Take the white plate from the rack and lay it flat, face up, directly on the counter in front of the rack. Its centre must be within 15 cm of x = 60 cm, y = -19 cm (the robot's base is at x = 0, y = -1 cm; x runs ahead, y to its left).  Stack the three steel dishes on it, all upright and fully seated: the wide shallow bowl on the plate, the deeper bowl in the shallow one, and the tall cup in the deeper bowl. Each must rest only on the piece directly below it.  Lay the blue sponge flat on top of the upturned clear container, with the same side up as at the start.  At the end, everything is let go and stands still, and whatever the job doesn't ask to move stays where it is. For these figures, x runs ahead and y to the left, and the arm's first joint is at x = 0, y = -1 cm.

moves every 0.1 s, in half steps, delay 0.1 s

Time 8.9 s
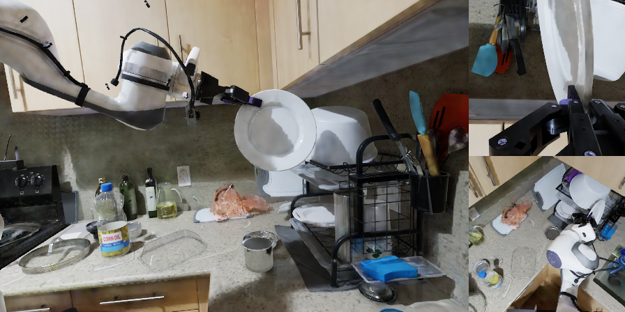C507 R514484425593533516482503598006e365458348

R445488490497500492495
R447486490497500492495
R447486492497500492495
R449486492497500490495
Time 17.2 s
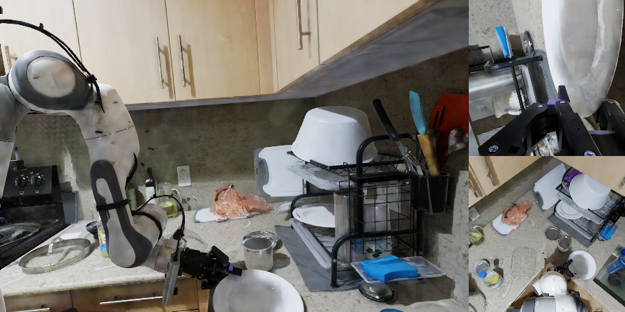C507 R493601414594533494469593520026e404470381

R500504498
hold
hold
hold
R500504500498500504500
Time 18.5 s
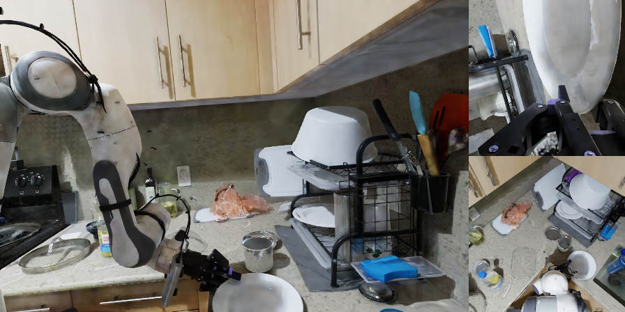C507 R491605416591541496461590520026e405470381

R474504519493500511500
R467502526495502509500
R463500528495502507500
R459480529494502505500
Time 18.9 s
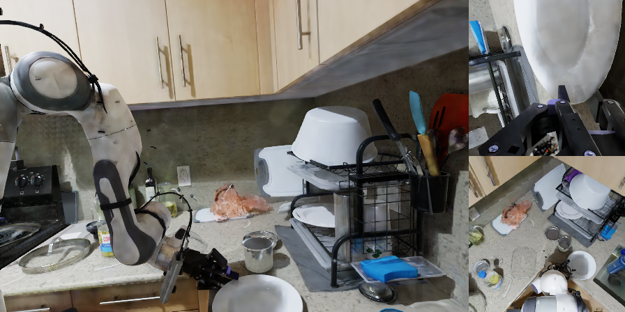C507 R489606419590544496458589518026e404470381

R459462529494502505500
R459418527494502503500
R455382527494502503500
R449354528
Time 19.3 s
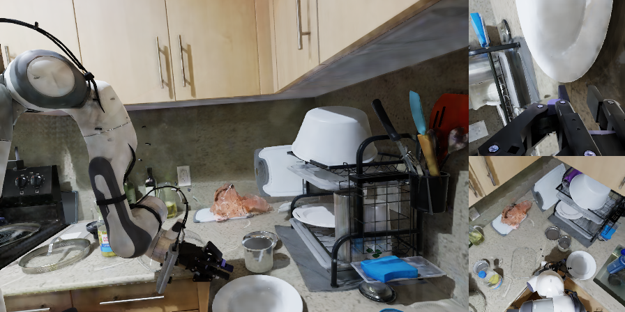C507 R486602425590544495457589518026e400468380

R442342523
R447382508
R455430493
R464474482496500504500
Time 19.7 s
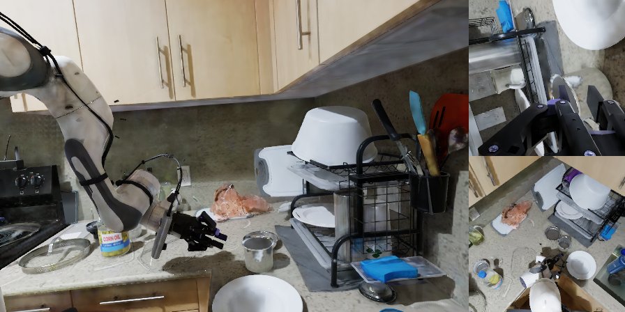C507 R482582431590543495458589518026e388461372

R469500479497502506500
R474508485495502507500
R477506489497502506500
R481502492
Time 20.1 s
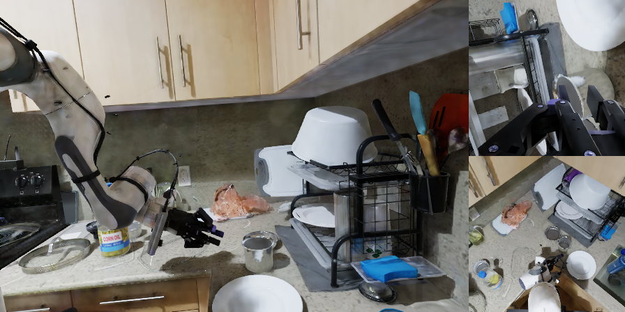C507 R480580429590544495458589517026e384460369

R487496495
R493494495
R498496496
hold
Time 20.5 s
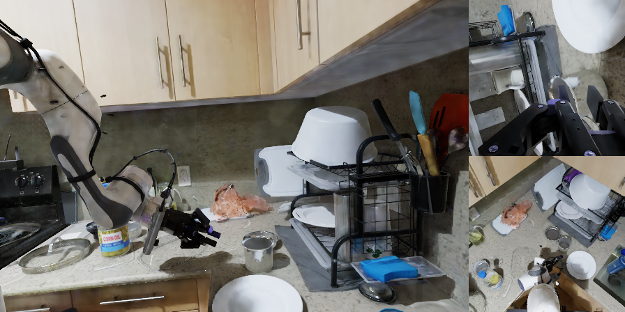C507 R478580429589545494456588517026e383459368

hold
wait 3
R502504502e504500504
R502506502496500502500e504502504
R504508502494500505500e507502505
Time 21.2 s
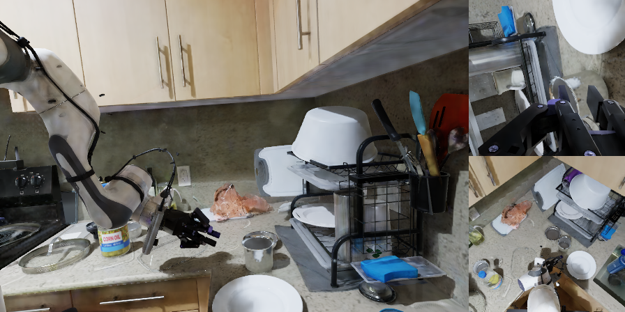C507 R478580428589545494456588517026e383459367

R504512502491502509500e511504509
R506516503489502511500e513504513
R509518507485502514500e518506516
R511522511484502516500e524508519
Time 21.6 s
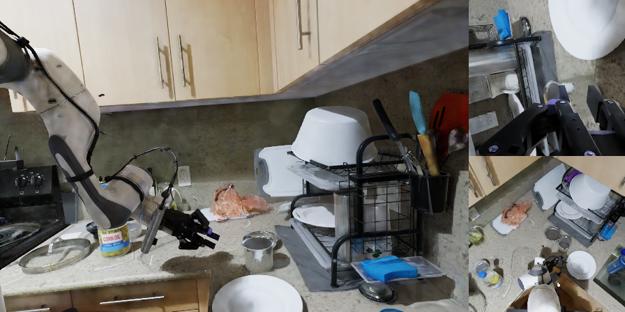C507 R477581427587549491453587513026e383459367

R513528513480502520500e529510525
R516534514478502523500e535512528
R516538516479500527500e540514532
R516542520477498529500e542516533
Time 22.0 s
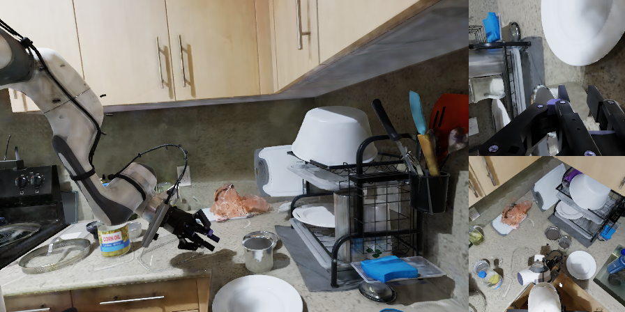C507 R477583427582556485445583505026e384460368

R519544522478498533500e544518535
R519546526478496535500e546520537
R519546530480494536500e549520539
R518546536482490536500e549522539
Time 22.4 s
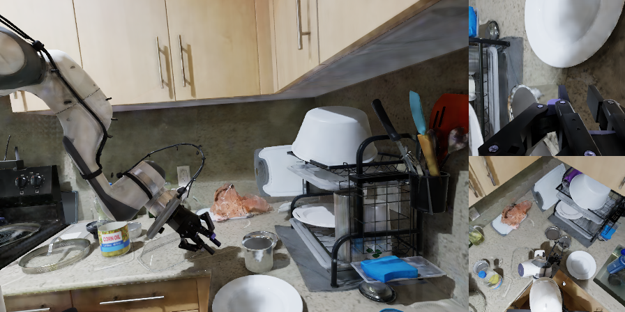C507 R477588429572566480432573495026e388461371

R517546542482488536500e549524541
R517546546484486538500e551526541
R518546550486484538500e551528541
R522546554490482537500e551530541
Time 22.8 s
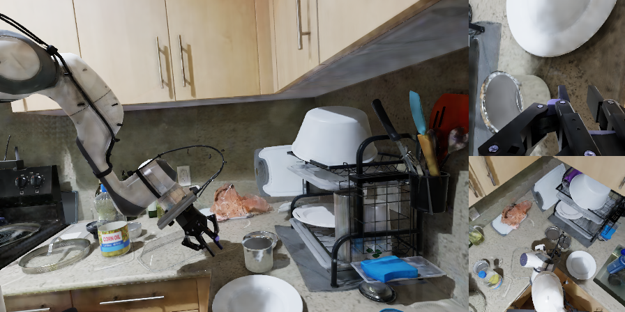C507 R477592434559577478420558485026e392463374

R526544555492480537500e553530540
R529542559496478537500e553532538
R531540561498476534500e551534539
R535538562502474532500e550534537
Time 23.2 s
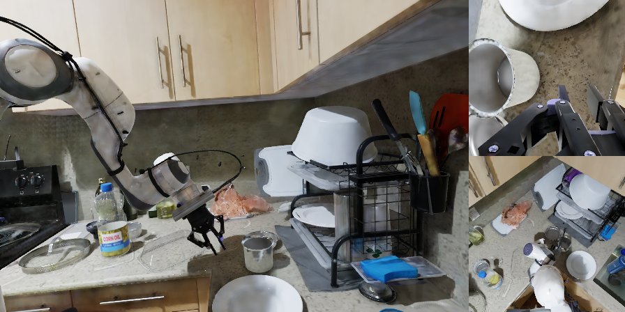C507 R478596442546587481412541475026e397466378

R537536562503474530500e550536537
R541534562505472528500e550536535
R543532562507472523500e548536535
R545530561508472521500e548538533
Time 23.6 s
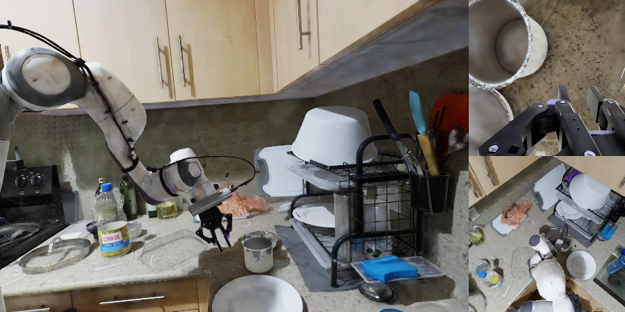C507 R482598450534593490412528463026e401469382

R547528559510474519500e546538533
R549526557510474515500e546538531
R548526553512476513500e544538529
R548526551511476511500e541538528
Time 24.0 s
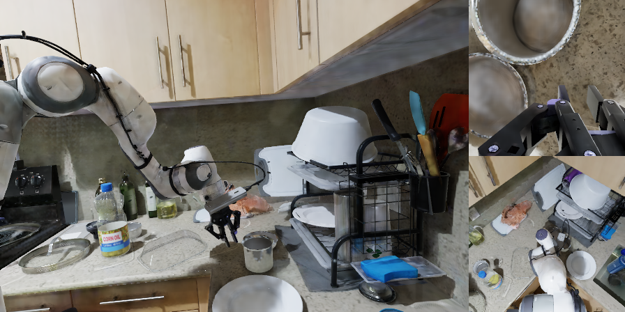C507 R488598458527596500415524452026e405472385

R548524547511478509500e539536528
R547524543509480507500e539536526
R545524539509482505500e537534524
R540524536508484503500e535534522
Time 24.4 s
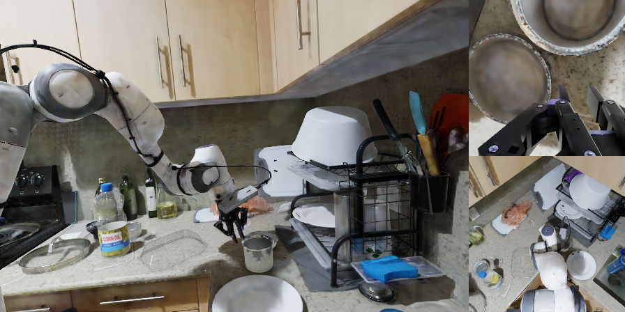C507 R494598465523597510421525444026e409475387

R538524530508486503500e531532521
R533524524506488503500e528530519
R529524521504490504500e526528517
R522524518502492502500e524524515
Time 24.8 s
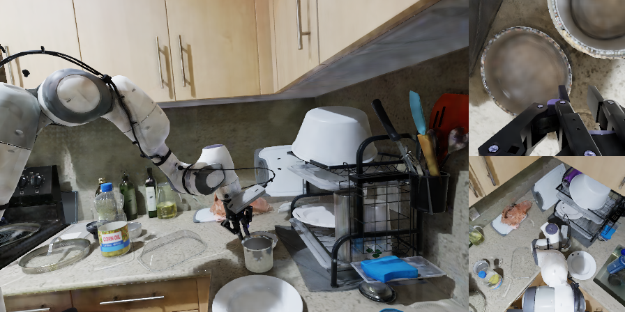C507 R498597468522596516425527440026e411477388

R516524514e522522514
R509526511e519520512
R507526509
R505526508
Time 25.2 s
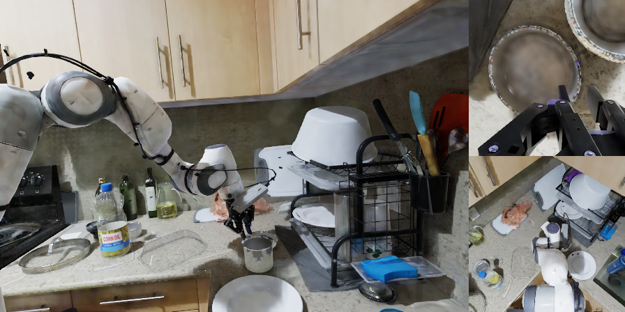C507 R500597469523596517427529438026e412478389

R505526506
R505526506
R503524506
R503516506
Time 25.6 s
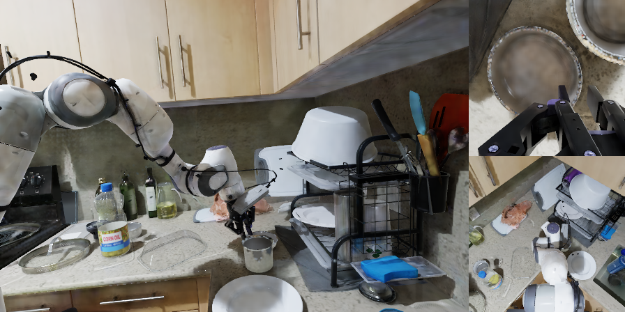C507 R501599470522596517427528438026e412479390

R501508506
hold
R496496500
R496496498
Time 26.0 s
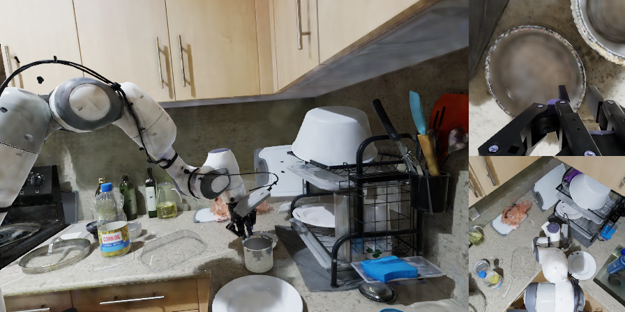C507 R502601471522596517427528438026e414480390

R496496496
R495496494
R495496494
R495496494
R495496494
R496496496
R496496496
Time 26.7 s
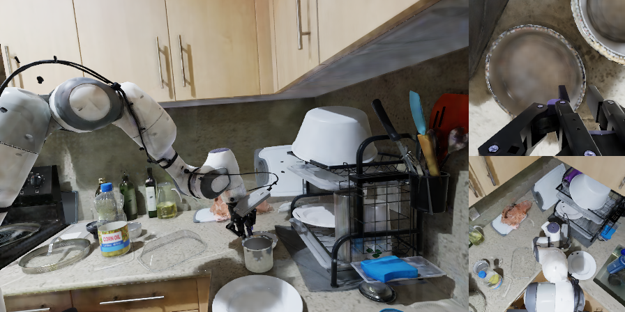C507 R501601471521596517427527438026e414480390

R498496496
R498498496
R498500496
R498502498
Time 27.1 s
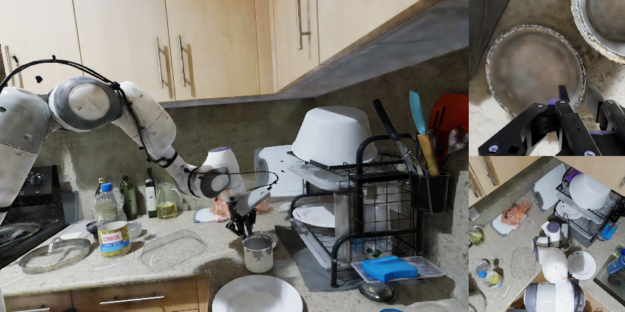C507 R501600471521596517427527438026e414480390

R498502498
R498502498
R498502498
R498502498
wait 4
R500514496
R501528494
R506538495
R510542503
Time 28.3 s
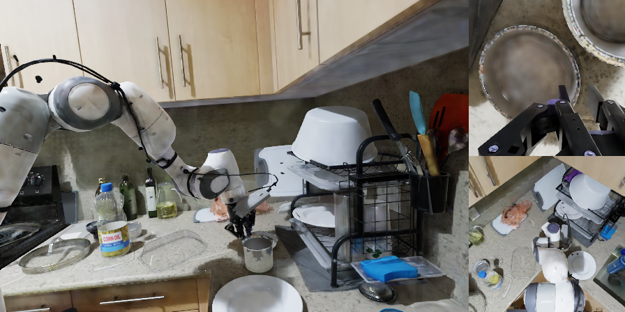C507 R500602469520597516426526438026e414480390

R517544508
R520546514
R520536514
R520526516
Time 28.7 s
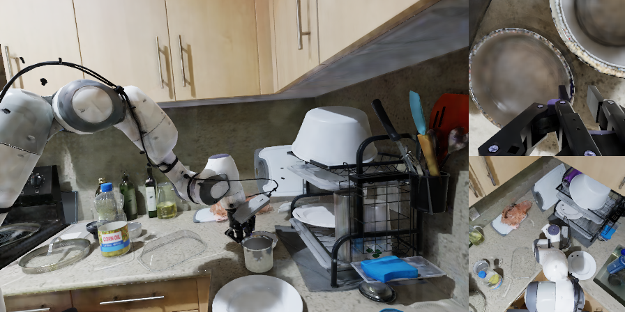C507 R500607468520597516426525438026e415481391

R520516516
R520512516
R520510516504500498474
R520510516504500498474
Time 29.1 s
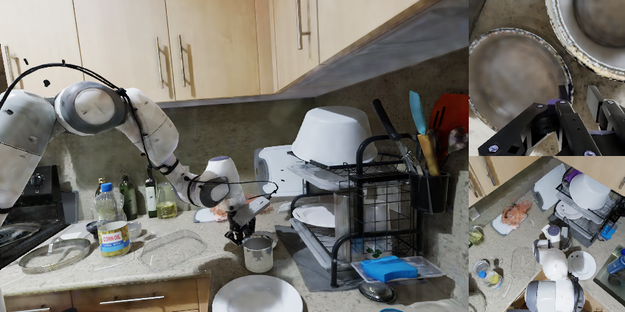C507 R500608468520597516426526438025e416482392

R518510514504500498477
R513510511502500498487
R507508507
R502506504
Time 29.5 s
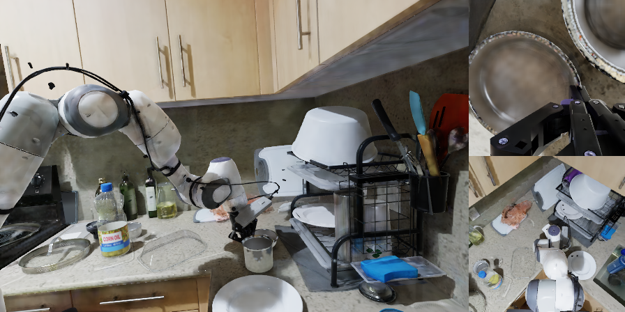C507 R502608470521596518427528438003e417484392

R498506500
R496506498
R496506498
R496506498
R496506498
R496506498
R498484500
R500464500
R507426507
R514388515
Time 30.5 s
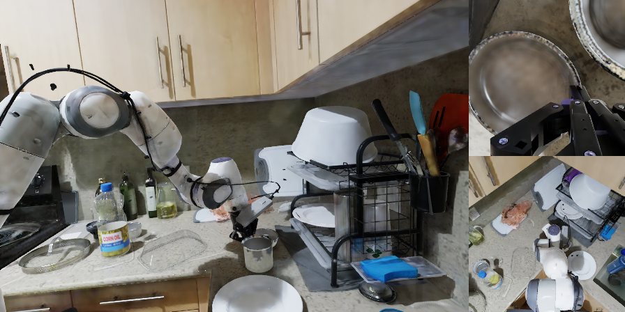C507 R503608471521596518427528438003e417484392

R518354520
R519334522
R510370513
R500414502
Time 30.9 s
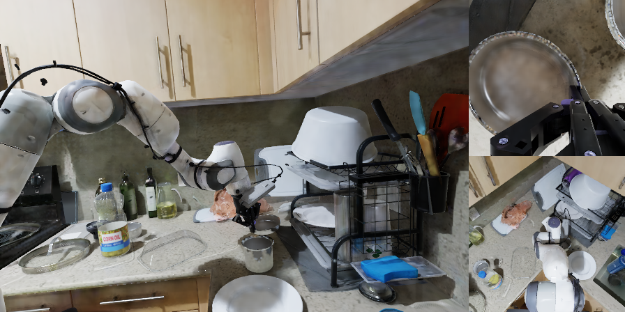C507 R507593475522596518427528438003e415481391

R493454495
R491476493
R491480493
R493478493
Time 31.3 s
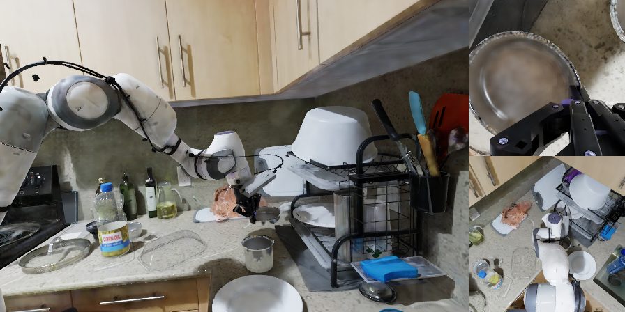C507 R507587475522596518427528438003e413479390

R493478495
R495478494
R496484496
R496492496
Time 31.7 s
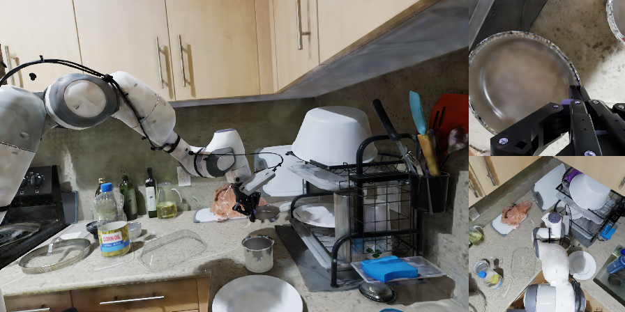C507 R507585475521596518427528438003e413479389

R496500498
R498504498
R498506498
R498506498
R498506498
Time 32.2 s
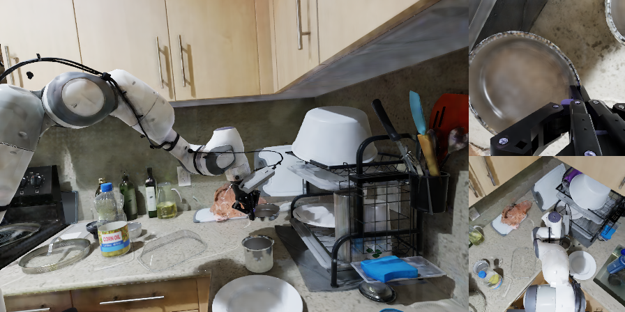C507 R507584475521596517427527438003e412478389

hold
hold
hold
hold
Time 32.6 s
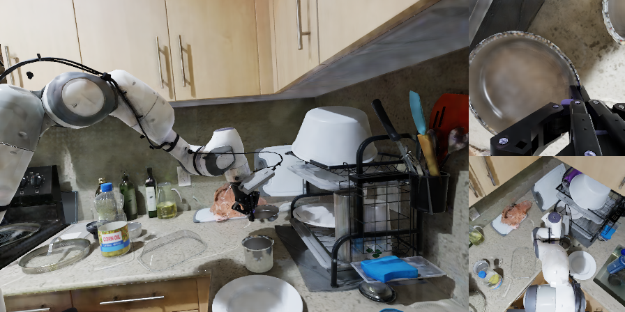C507 R506585474521596517426527438003e412478388

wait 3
R505498487500502500498e499496494
R507496451500512500497e492484479
R506494397498526502498e481466456
R501490335496540504497e464446432
R489488282494554505498e445430410
R467488246494562505498e424422396
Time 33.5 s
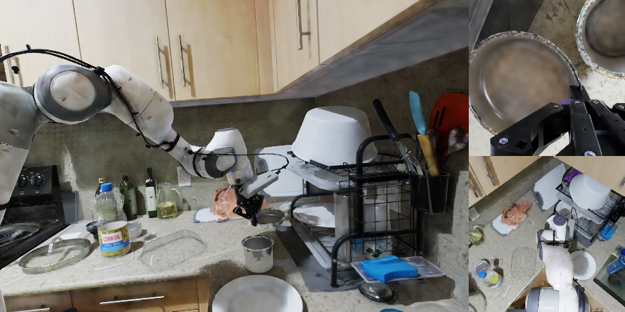C507 R508585461521597514419525447003e411474383

R439490231494568503498e405420388
R440490306494550501498e418440417
R423494316496548500498e411446422
R412500327496550500498e405454426
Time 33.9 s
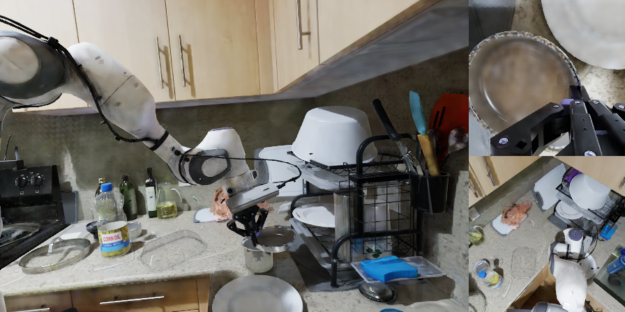C507 R504585426520598506406521472003e402465370

R406508325496552502498e403460428
R412508343498546500498e408468436
R431500387498534498498e426476452
R457492436498520496498e448486470
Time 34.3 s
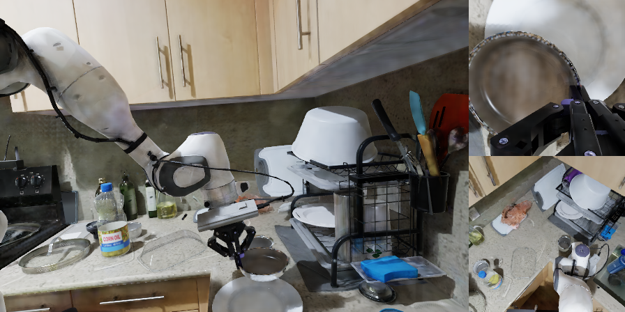C507 R492588402518598501402518495003e392460361

R479488470498510496498
R497488488497506494498
R505490491497504494498
R509492493498504496498
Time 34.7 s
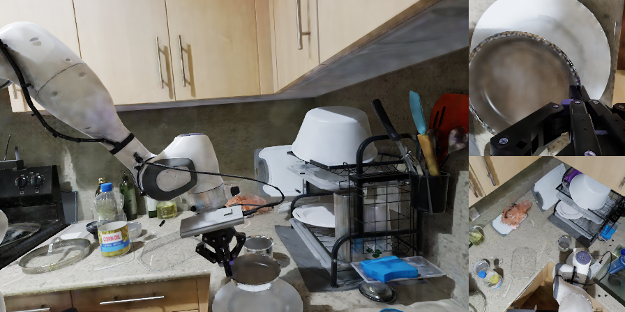C507 R487588398518598501402518500003e386459358

R509492493498504496498
R507492493
R507492493
R506494495
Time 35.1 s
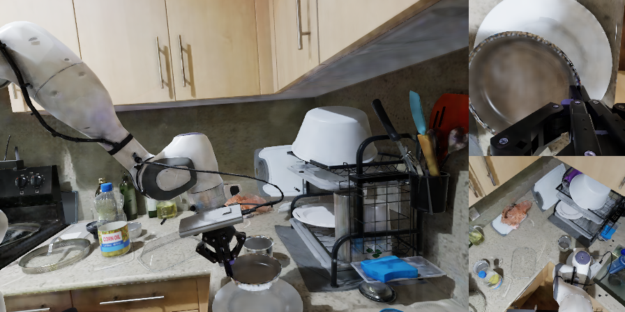C507 R487587397519598500402519501003e386459358

R504498498
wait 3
R500530500
R498560500
R498588500
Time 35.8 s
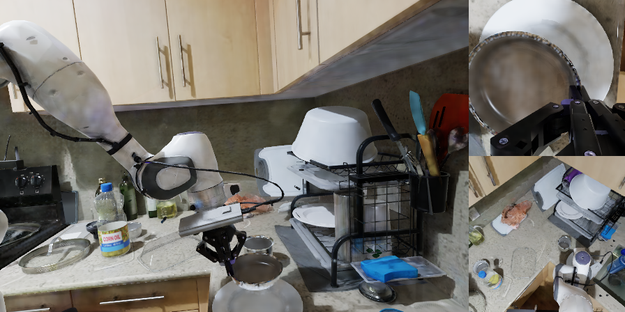C507 R488587396520598499402520501003e387459358

R498606500
R500596500
R504578500
R506560501
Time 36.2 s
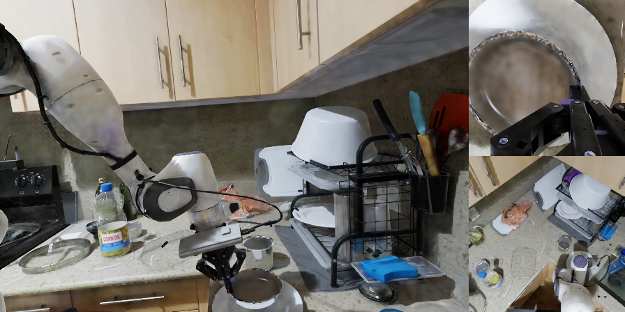C507 R487599396519598499402519501003e394461361

R506548501
R508532501
R508522501
R508514501
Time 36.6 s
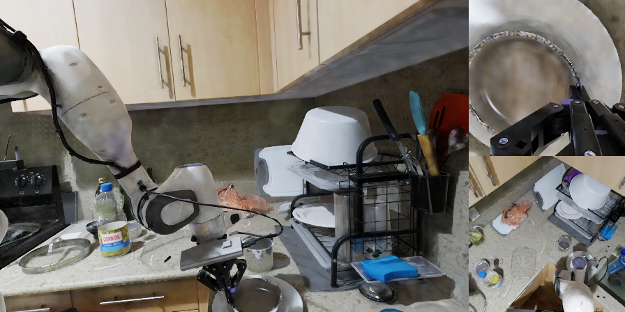C507 R486605396519598499402519501003e399463363

R508510501
R508508501498500500518
R508508501498500500518
R508506501500500500516
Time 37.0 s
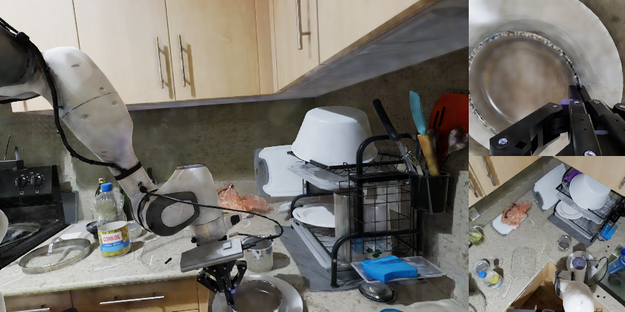C507 R487606396519598499402519501009e399463364

R504506502500500500507
R502506500
hold
hold
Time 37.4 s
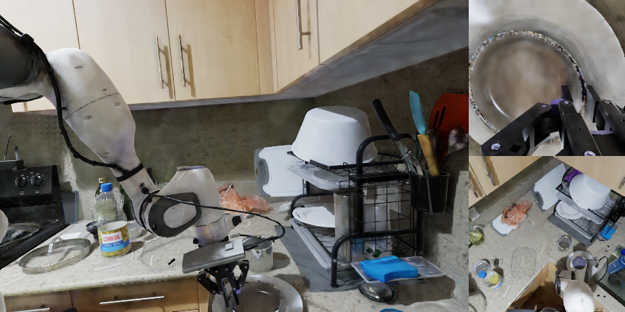C507 R488607396520598499402520501021e400464364

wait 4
R494480501
R492462501
R481438510500500500508
R468420520500500502508
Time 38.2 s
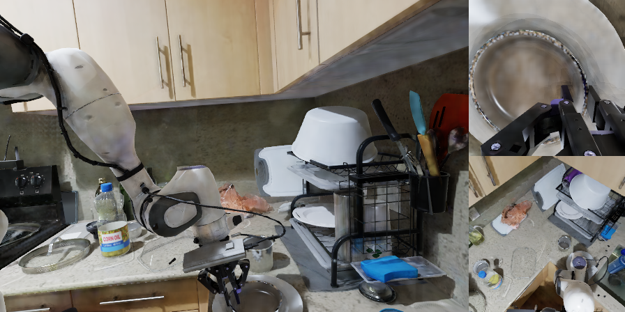C507 R488606397520598499402520501022e400463364

R464432518498500504506
R465452514
R469474508
R470490503
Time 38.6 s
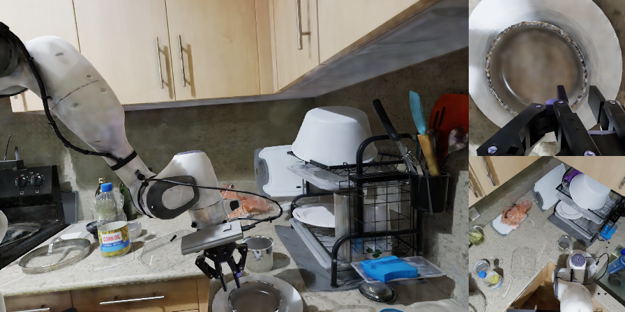C507 R488597399521598498402521500029e393461362

R470496503
R470498503
R474496505
R482494502
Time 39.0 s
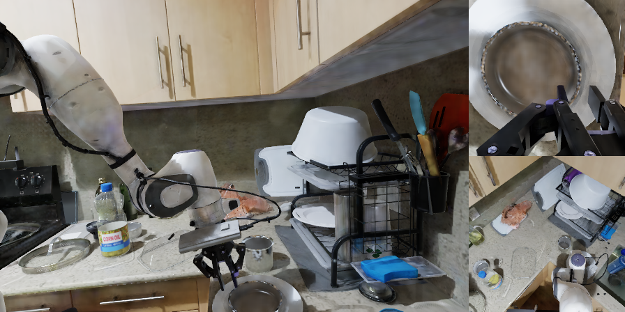C507 R486597399520598498402520501029e392461361

R490494501
R498496498
hold
hold
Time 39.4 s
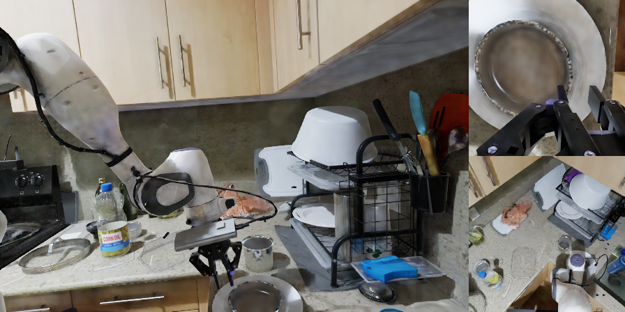C507 R484596399519598499402519502029e390460361

hold
hold
hold
hold
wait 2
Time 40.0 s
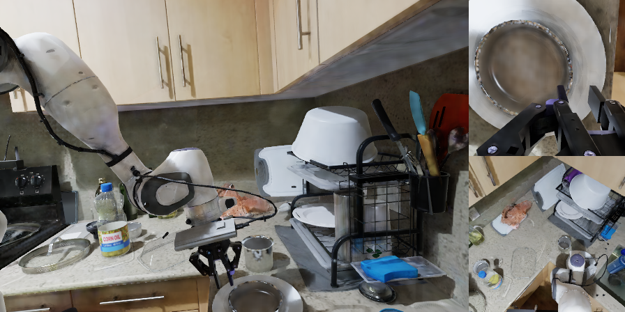C507 R484596399519598499402519501029e390460361

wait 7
R504500500
R504498502
R504498502
R495488529502512498500
R484480554502524500500
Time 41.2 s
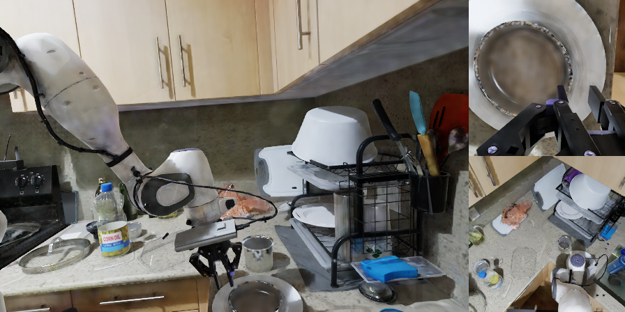C507 R484596399519598499402519502029e391460361

R479478563502526500500
R471472578500532502500
R465468580498536502500
R466468576498536500500
